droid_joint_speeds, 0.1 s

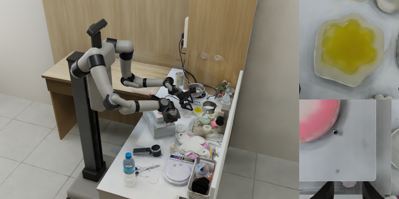R joints -41 26 -54 -84 -16 1 -77, 436 8 115, -26 33 -91, 80 61 -1, 26. L joints 10 11 8 -111 16 54 10, 511 299 63, 68 15 -71, 22 -98 0, 89. Camera 863 -1439 1310, -29 77 -56, 93 36 0

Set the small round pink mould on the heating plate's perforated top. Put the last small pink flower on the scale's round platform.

[0.03, -0.03, 0.00, 0.05, -0.03, -0.01, 0.00, 0.70, 0.00, 0.00, 0.00, 0.00, 0.00, 0.00, 0.00, 0.00]
